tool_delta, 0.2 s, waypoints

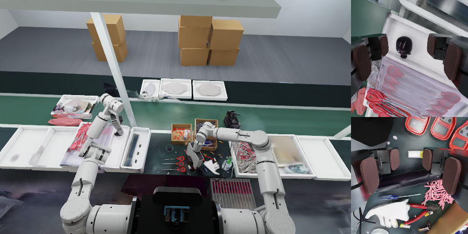R 152 1311 519, -5 100 -1, -37 -1 93, 50. L -432 1128 770, -7 98 21, 31 22 -93, 82. Camera 1358, 2 78 62, 100 -2 0

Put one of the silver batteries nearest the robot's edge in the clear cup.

R505511508500500498499 L500500500500500501499
